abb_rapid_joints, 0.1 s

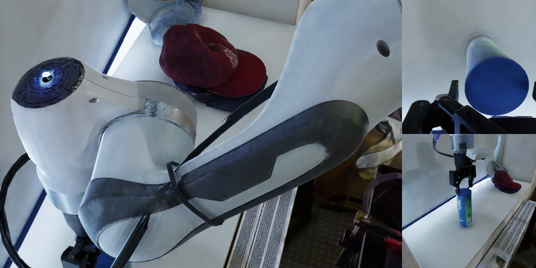R joints 22 18 -3 -107 1 125 13, 591 211 221, 0 0 -100, -8 100 0, 88. Camera 349 439 848, 24 -60 -77, -93 -37 0
MoveAbsJ [22.0,18.3,-2.6,-106.7,1.4,125.0,13.5], vmax, fine, tool0;
g_MoveTo 87.8;

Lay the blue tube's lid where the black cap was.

MoveAbsJ [22.0,20.1,-2.6,-106.0,1.5,125.8,13.4], vmax, fine, tool0;
g_MoveTo 87.3;
